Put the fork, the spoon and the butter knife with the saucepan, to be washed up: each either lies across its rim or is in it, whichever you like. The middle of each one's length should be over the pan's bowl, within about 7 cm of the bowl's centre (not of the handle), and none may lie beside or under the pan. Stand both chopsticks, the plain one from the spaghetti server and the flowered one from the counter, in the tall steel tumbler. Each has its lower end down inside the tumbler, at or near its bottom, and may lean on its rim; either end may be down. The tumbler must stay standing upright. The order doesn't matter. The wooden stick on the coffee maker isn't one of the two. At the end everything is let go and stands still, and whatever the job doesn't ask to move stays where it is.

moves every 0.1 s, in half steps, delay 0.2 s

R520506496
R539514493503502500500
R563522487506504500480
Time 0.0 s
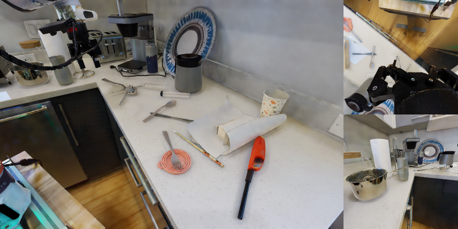C535 R413562423513598487411517542088e356474324

R583530483510504499480
R592534481513504499464
R594536480513504499474
R589534481514506498466
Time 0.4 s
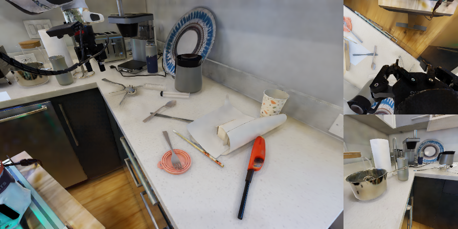C535 R420565422512599490412516545070e358474324

R588534482516506500476
R586534483516506500484
R586532483516506500494
R585532485516506500500
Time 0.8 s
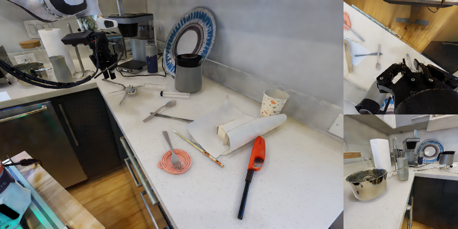C535 R434570419512599495414513550033e361474325

R586530486517506501500
R586528486517506501500
R588526485517508501500
R589524486516508500500
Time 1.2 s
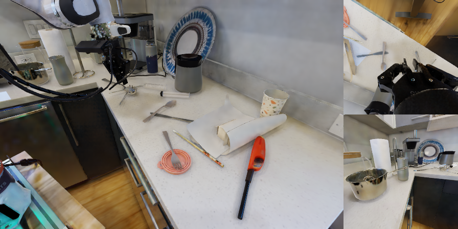C535 R447575416513599502417510555029e364474327

R590522488516508500500
R591520489516508500500
R594518490516508500500
R598520491514506498500
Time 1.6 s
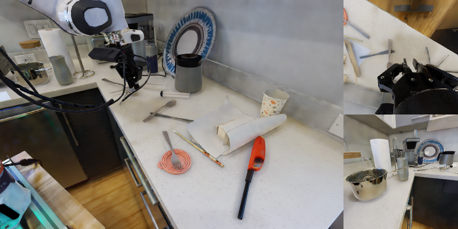C535 R459579413513599508420506560029e369475330

R597522493513506499500
R572516498510504499500
R567518500507502499500
R559518501506502498500
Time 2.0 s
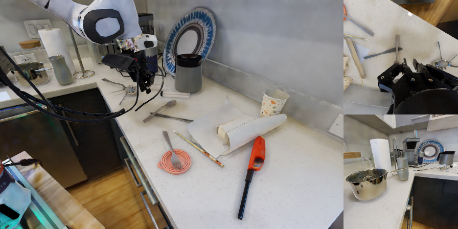C535 R471582410513598514423502564029e374476333

R557518501506502498500
R550516499
R543518500
R534516502
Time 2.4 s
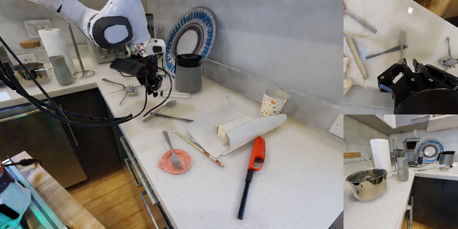C535 R477585409514598515424500565029e378477336

R530516503
R527514503
R525514502
R527514500
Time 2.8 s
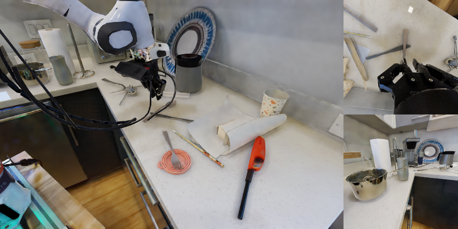C535 R480588409514598516425500566029e381478338

R527512500
R524508500
R521502503
R518498503
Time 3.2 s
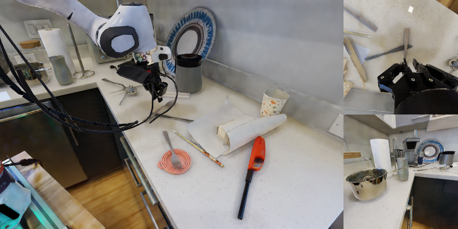C535 R481591408514598516425500566029e382478339

R518496503
R515496502
R515496502
R514498501
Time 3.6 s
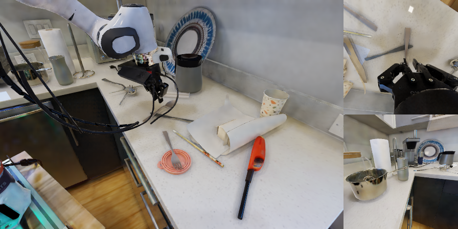C535 R482591409514598516425500566029e383479339

R511498501
R506500500
hold
hold
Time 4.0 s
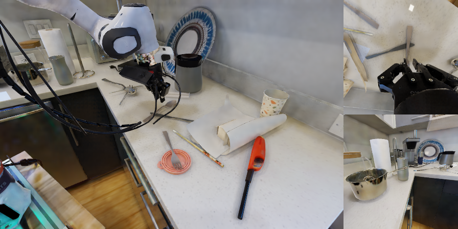C535 R484591409515597517424500565029e383479340

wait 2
R496514498
R496528495
R495540494
R493544492
R493542492
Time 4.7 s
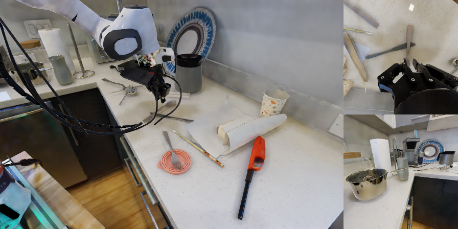C535 R485593409515597517424500565029e384479341

R492530494
R492524494
R490520495
R489520494
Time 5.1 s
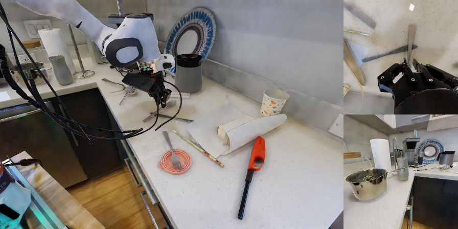C535 R485598409515598517424500565029e386481343

R489522494
R489522494
R490516495
R489510496
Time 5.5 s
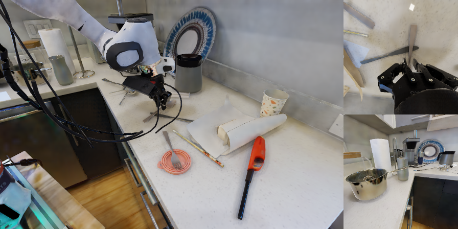C535 R485601408515597517424500565029e387481343

R489506496
R489502496
R489502496
R489502496
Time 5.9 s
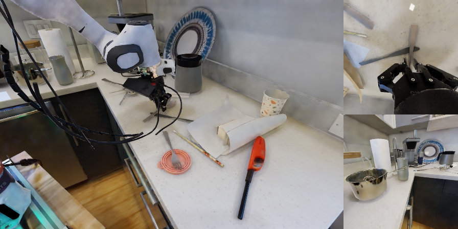C535 R485602408515598517424500565029e388482344

R489502496
R490500498
R492496499
R494494500
R496494498
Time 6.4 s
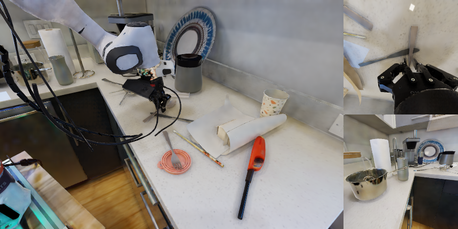C535 R484603408515598517424500565029e388481344

R497494497
R499496498
hold
hold
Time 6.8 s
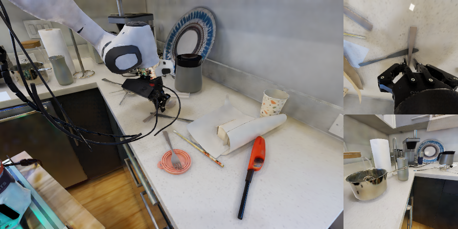C535 R484602408515597517424500565029e387481343

R500502500500502500471
R500502500500502500471
R500502500500502500474
R500500500500502500484
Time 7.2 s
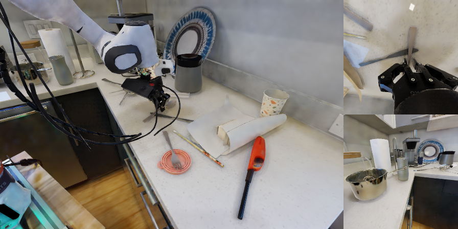C535 R484602408515597517424500565021e387481343

R500500500500502500492
R500500500500502500493
R501500502500502500493
hold
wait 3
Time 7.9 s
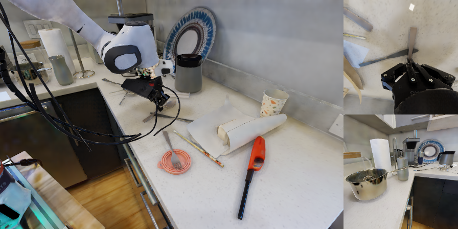C535 R484602408515597517424500565008e387481343

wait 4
R500484500
R501466502
R498442501
R496422501
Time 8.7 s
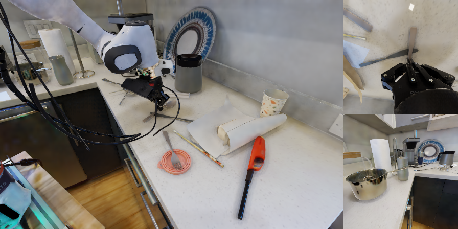C535 R484602408515597517425500566008e387481343

R460414511
R426410522497496503493
R403426529497492503493
R393444527497488503493
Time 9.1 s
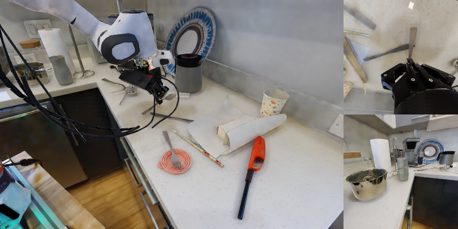C535 R482592410516597519425500566008e383479339

R395458520496486501493
R398468514496484501493
R403472513496480501493
R403474513496478501493
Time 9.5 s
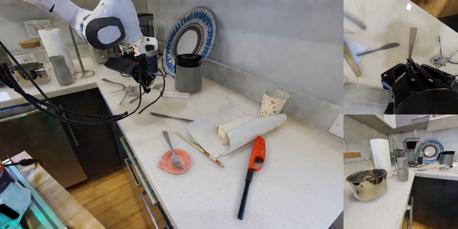C535 R469583416514597520422499562008e374476334

R404474515494476500493
R402474516494472500493
R405474516494470500493
R405474516494470500493
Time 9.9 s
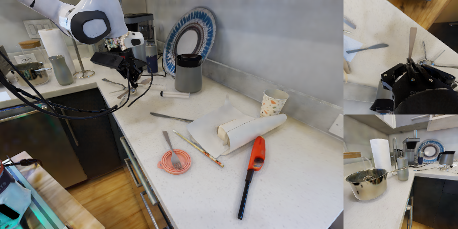C535 R455580421512597521416499554008e368475329

R407476515496468501493
R407476515497468500493
R405476516497468500493
R404476517497468500493
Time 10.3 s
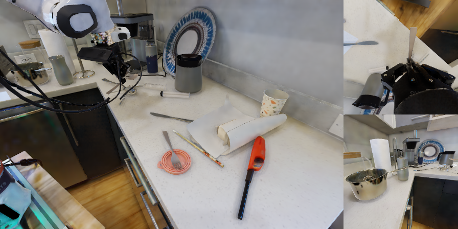C535 R441576426510597522410500543008e363474325

R404476520498470501493
R404476520497470503493
R404476520498468504493
R405478522498468504493
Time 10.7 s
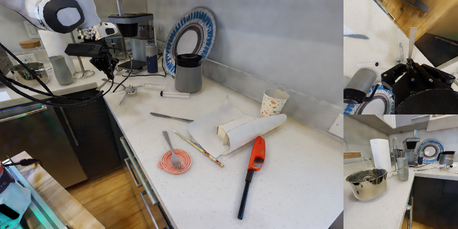C535 R428573431508597522405501531008e359474322

R403478523500468503493
R403478523500468503493
R403478523500468503493
R405476522498468504493
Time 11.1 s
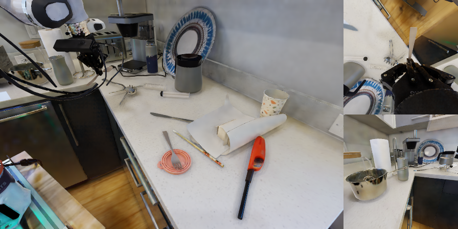C535 R414570435505597523402501517008e356474319

R405476522497470503493
R406476523497470503493
R405472527497468503493
R406470532498468504493
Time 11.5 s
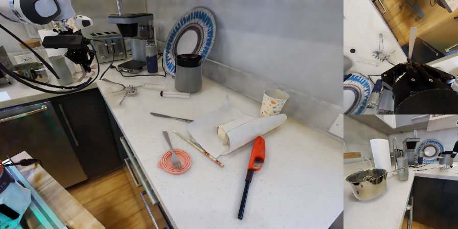C535 R400568439502597524400501504008e355474317

R408470532498468504493
R408470532498468504493
R408472532498468504493
R407472533498468504493
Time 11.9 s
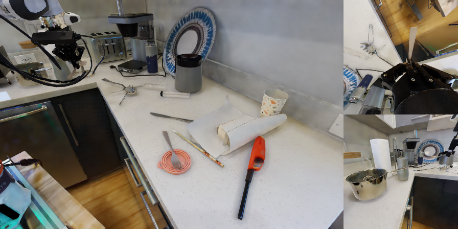C535 R386565444499597524400502491008e354475316

R405474535495468504493
R405476537495468504493
R408478540495468504493
R408480543495468504493
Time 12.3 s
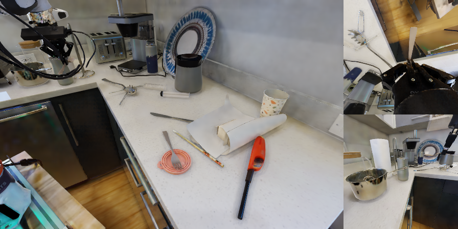C535 R373561447497597524403502478008e354475316

R407482546495468504493
R407484549494468505493
R407486552494468505493
R408488553494466505493
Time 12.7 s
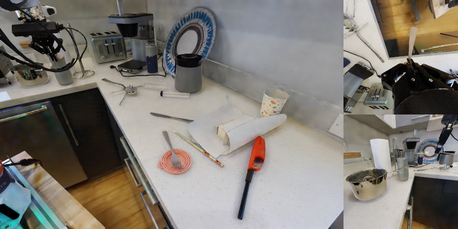C535 R359558452494597524406503465008e354474319

R408490556494466505493
R410492557495468504493
R411494559495468504493
R413496562495468504493
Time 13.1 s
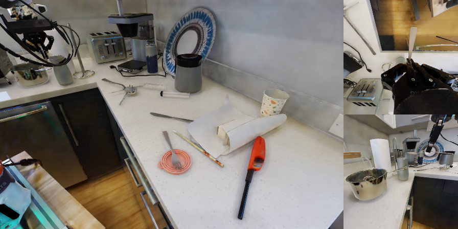C535 R346557458491597523412502453008e355474325

R415498564494466502493
R419500568494466502493
R420502570494466500493
R423506573494468500493
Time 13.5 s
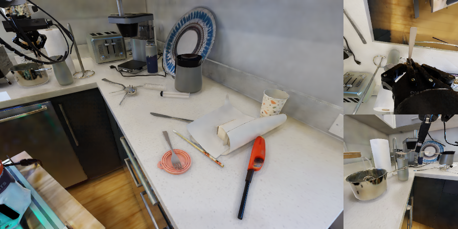C535 R332556465486597521419501441008e356475333

R424508574496468498493
R427510577496468498493
R428512579496466498493
R429514580494466500493
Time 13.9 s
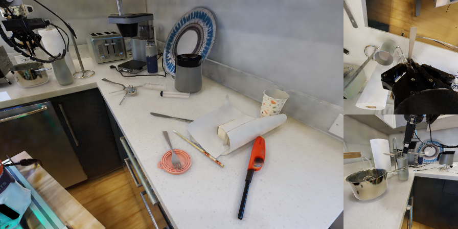C535 R320557473483597519427501431008e357477344

R429516583494468500493
R430518584496470498493
R430522584496472498493
R430524584496476498493
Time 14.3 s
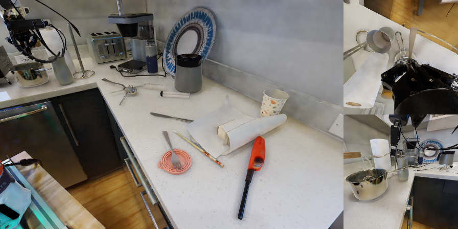C535 R309559482481597516438501422008e357482357

R430524584496480498493
R432528586496484498493
R435530583497488500493
R454524566497492500493
